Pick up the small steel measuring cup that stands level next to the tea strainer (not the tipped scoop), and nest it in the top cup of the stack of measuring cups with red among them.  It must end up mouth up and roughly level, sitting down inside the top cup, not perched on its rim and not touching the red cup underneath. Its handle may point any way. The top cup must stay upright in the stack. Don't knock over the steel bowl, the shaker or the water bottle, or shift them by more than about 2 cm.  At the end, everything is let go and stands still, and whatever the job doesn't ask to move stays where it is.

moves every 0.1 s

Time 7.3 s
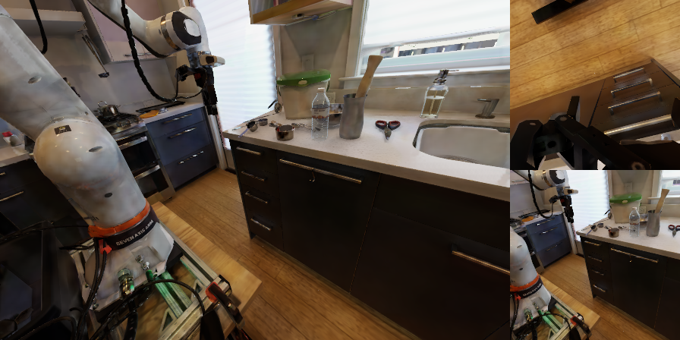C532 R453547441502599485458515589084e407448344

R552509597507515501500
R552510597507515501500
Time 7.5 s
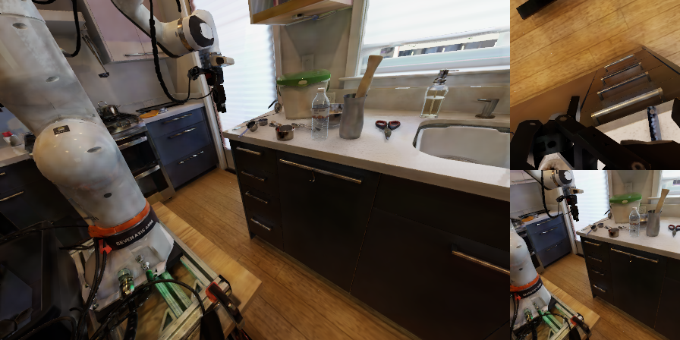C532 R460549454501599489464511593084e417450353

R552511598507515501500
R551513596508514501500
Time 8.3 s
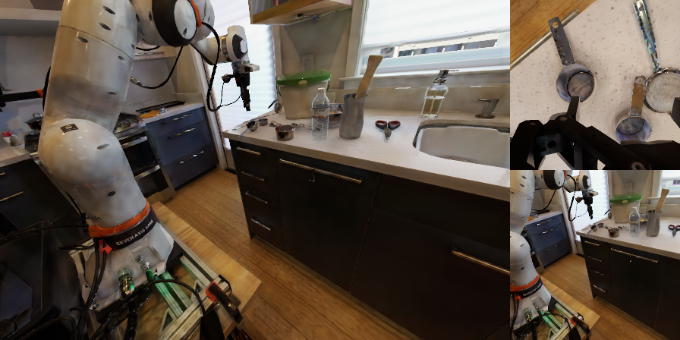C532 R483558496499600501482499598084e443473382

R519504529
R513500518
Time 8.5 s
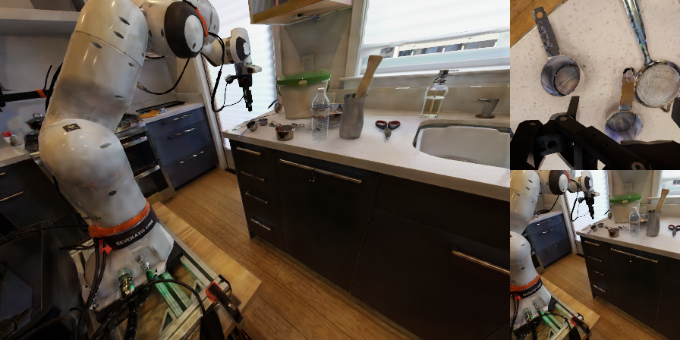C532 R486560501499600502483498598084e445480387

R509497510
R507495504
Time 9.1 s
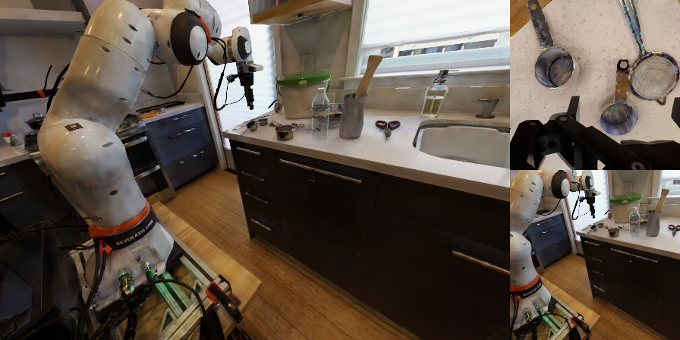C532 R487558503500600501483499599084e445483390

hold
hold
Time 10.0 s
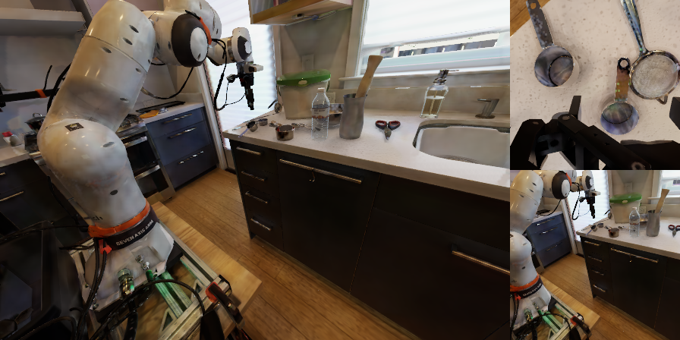C532 R488559503500600500484500599077e445484391

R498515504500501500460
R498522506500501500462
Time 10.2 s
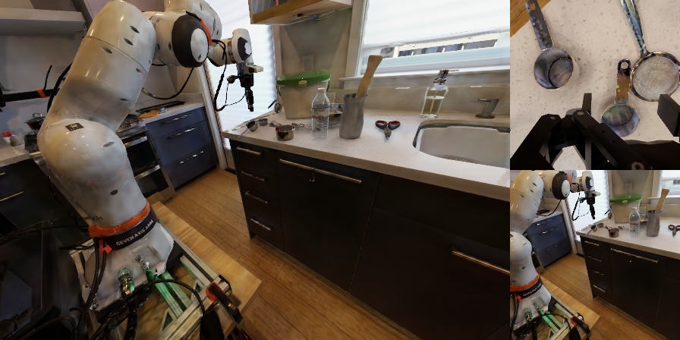C532 R487561503500600499484501599059e446484391

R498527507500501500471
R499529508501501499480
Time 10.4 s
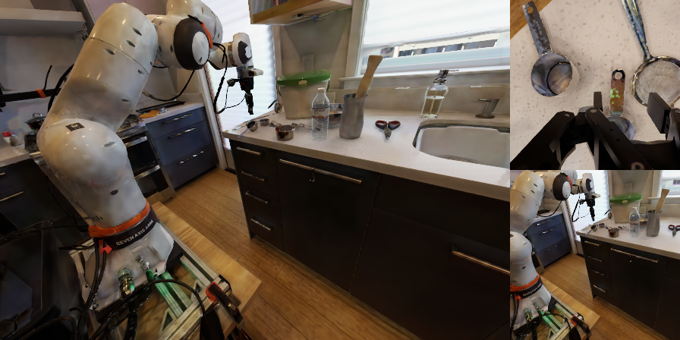C532 R487563503499600498485502599045e446485392

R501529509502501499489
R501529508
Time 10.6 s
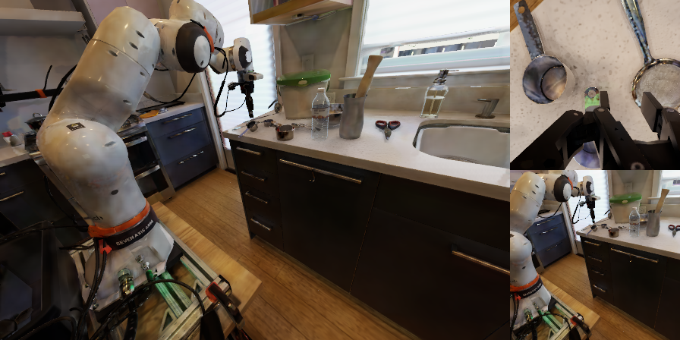C532 R487569504499600498485502599034e446488393

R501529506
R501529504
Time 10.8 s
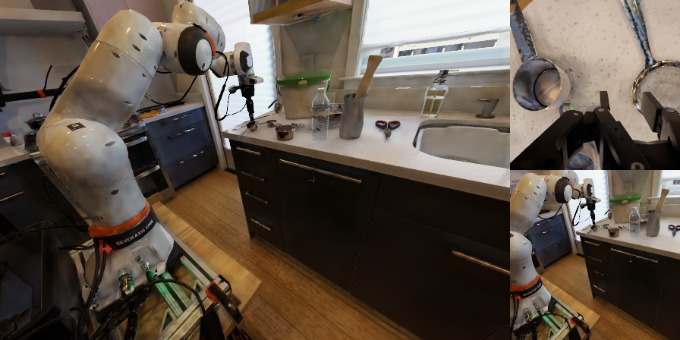C532 R487573505499600498486502599034e446489394

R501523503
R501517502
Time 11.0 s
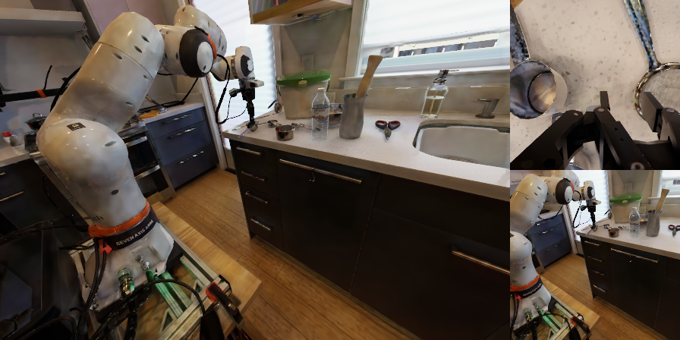C532 R487576505499600498486502599034e447490394

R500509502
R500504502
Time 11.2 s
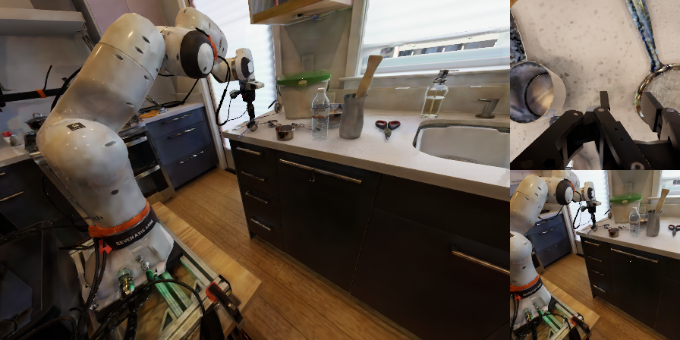C532 R487578505499600498486502599034e447491394

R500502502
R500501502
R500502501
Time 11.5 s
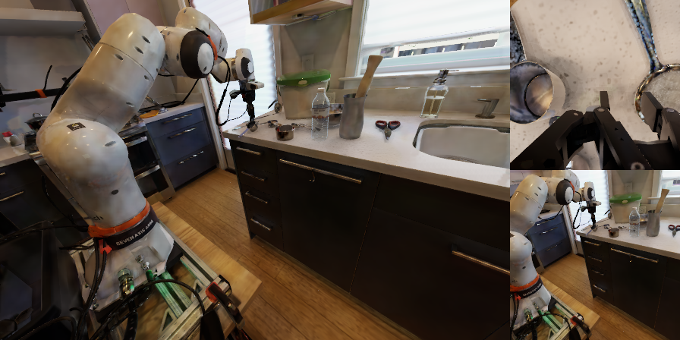C532 R487578505499600498486501599034e447491394

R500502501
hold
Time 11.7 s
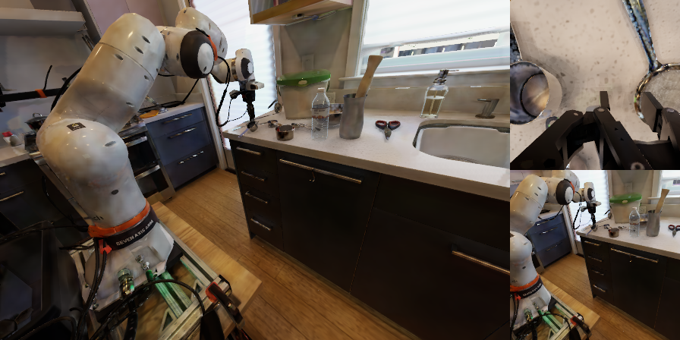C532 R487578506499600500486500599034e447491394

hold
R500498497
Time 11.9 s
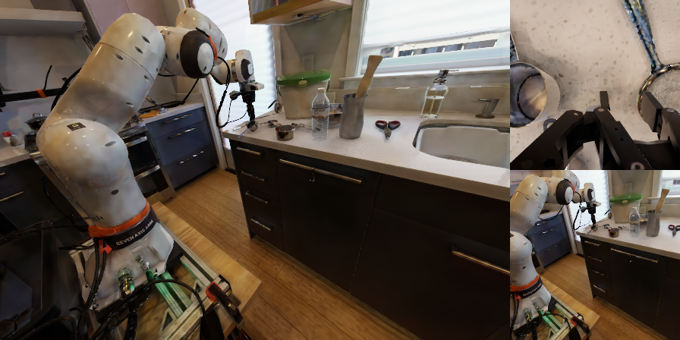C532 R487579506500600500486500599034e447491394

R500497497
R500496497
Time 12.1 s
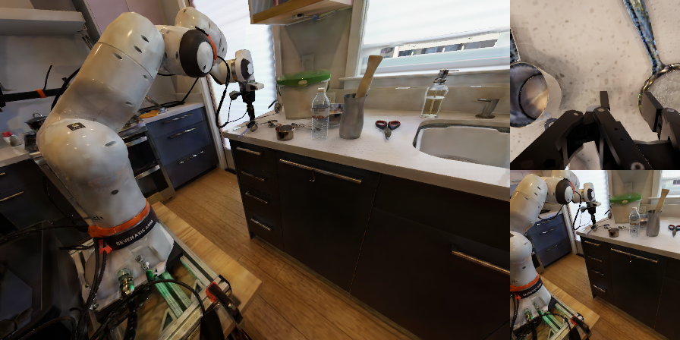C532 R487579506500600500485500599034e447490394

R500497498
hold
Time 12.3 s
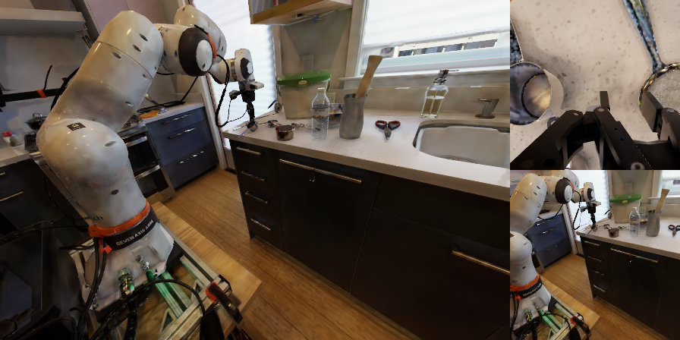C532 R487578505500600500485500599034e447489394

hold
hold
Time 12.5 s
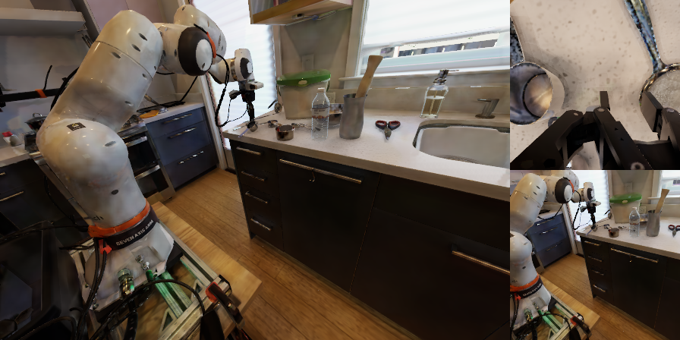C532 R487578505501600500485500599034e447489394

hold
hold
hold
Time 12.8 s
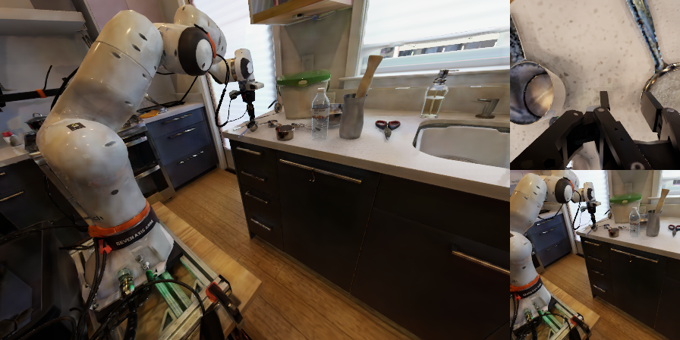C532 R487578505500600500486500599034e447489394

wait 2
R499501502
R500493501500499501500
R501485500500498501500
R506474493500496501510
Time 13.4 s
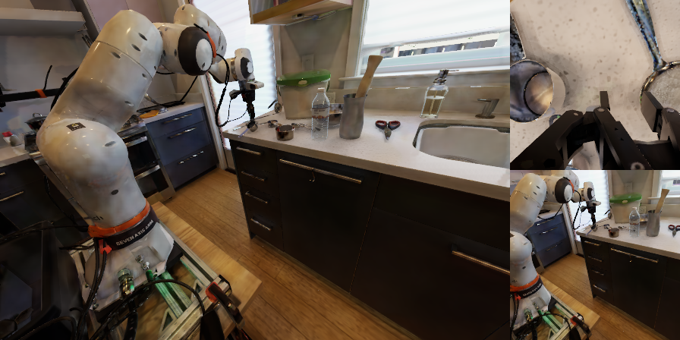C532 R487577505501600500486500599034e447489394

R511465486500494501510
R518468474499493501507
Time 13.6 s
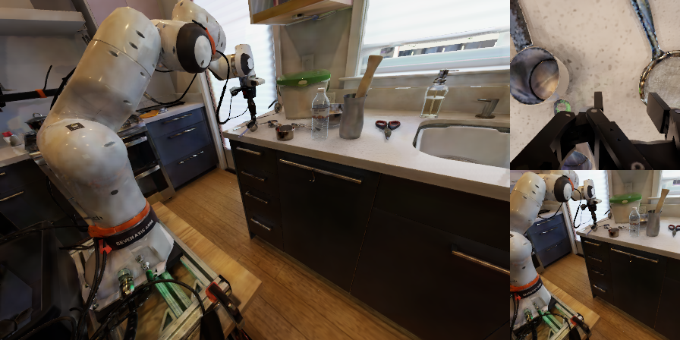C532 R490572504502600501484499599044e447487392

R522476465498492502500
R521496461498492503500
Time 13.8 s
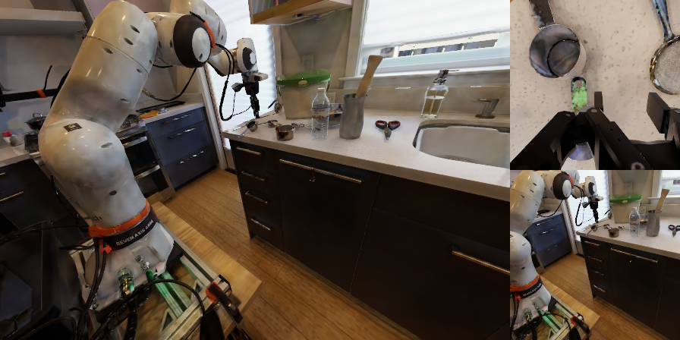C532 R494569502503600502482499598044e448485390

R517513462498492504500
R509525472499494504500
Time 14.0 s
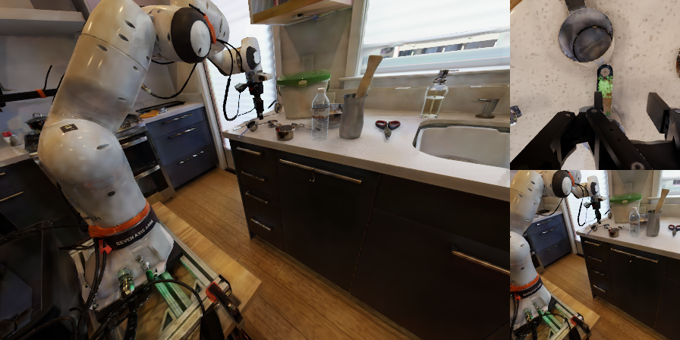C532 R499569495503600500479501598044e449482387

R502530482500495503500
R495524491501496503500
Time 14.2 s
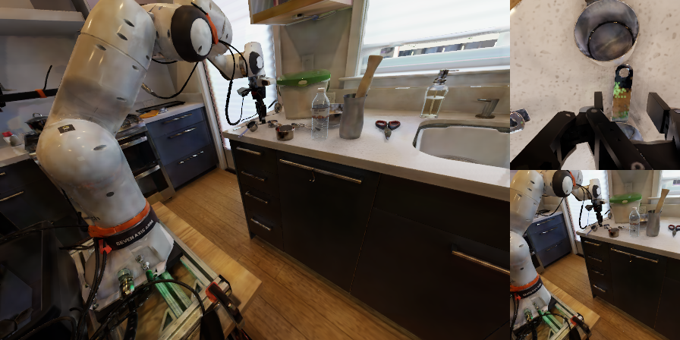C532 R501575491502600499478501598044e451482385

R492515497501497502500
R493506500501497502500
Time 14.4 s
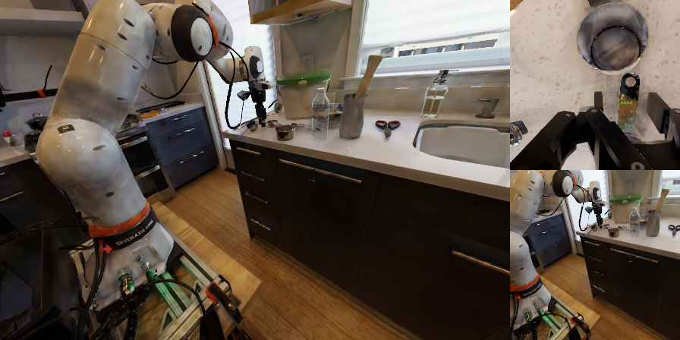C532 R500578491501600499477501597044e451482385

R495500501501498502500
R497498501
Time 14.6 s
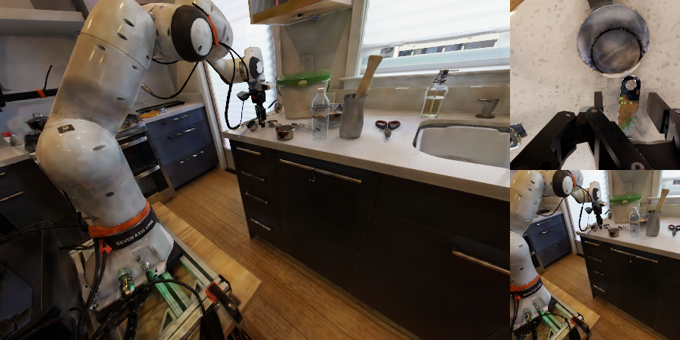C532 R500579491501600499477501597044e451482385

R497497501
R497497501
R497497501
R497498501
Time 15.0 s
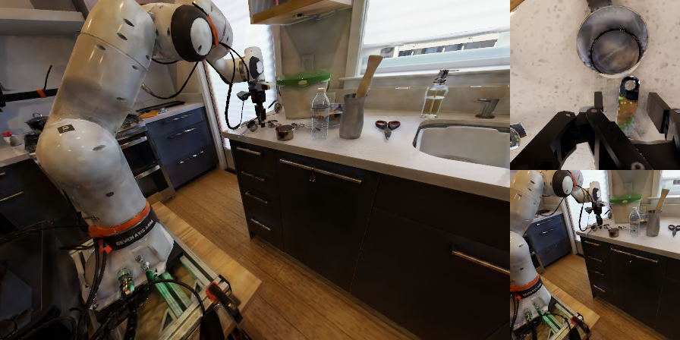C532 R500578491501600499477501597044e451482385

R498498500
hold
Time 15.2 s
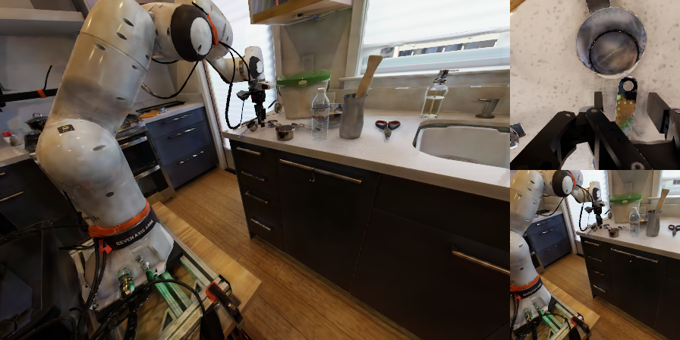C532 R499578491500600500476500597044e451482385

hold
hold
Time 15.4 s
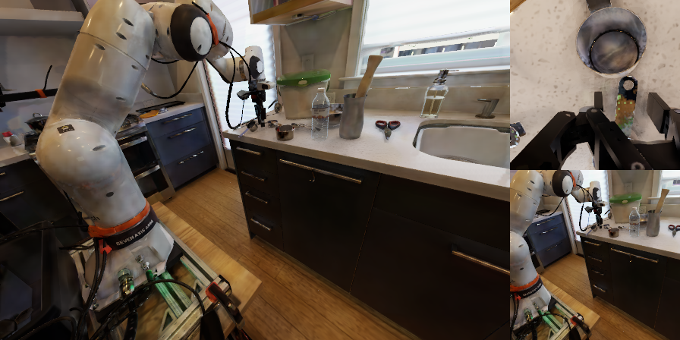C532 R500578491500600500476500597044e451482385

hold
hold
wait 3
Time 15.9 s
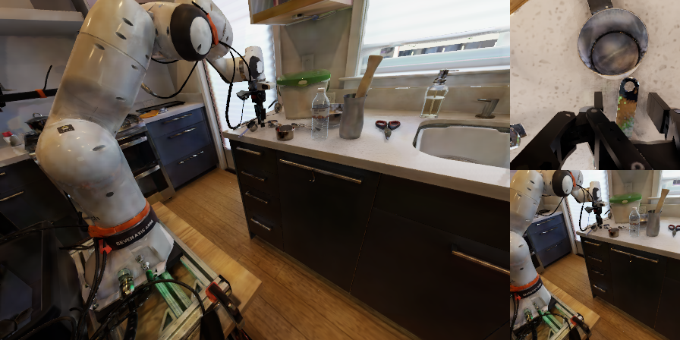C532 R499578491500600500476500597044e451481385

R500500501500500500460
R500500501500500500460
